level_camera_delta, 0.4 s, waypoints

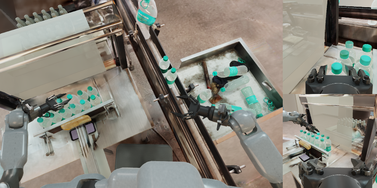R 169 839 273, -84 40 36, 39 -1 92, 89. L -462 1010 378, 60 48 65, 73 1 -68, 50. Camera 1228, 0 93 37, 100 0 0

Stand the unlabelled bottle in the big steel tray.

R500500500500500500501 L508513505499500500454
